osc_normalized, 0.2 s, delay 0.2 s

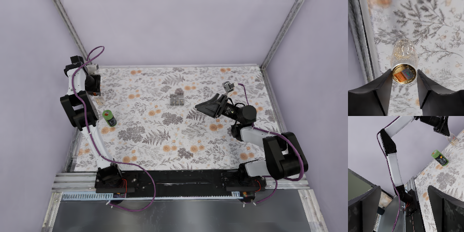R 246 -82 286, 32 91 25, 64 -1 -77, 76. L 469 471 98, 36 0 -93, -1 -100 -1, 39. Camera -196 25 966, 51 0 -86, -1 -100 -1

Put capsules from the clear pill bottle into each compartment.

[0.000, 0.000, 0.000, 0.000, 0.000, 0.000, -0.76, 0.000, 0.000, 0.000, 0.000, 0.000, 0.000, 1.00]
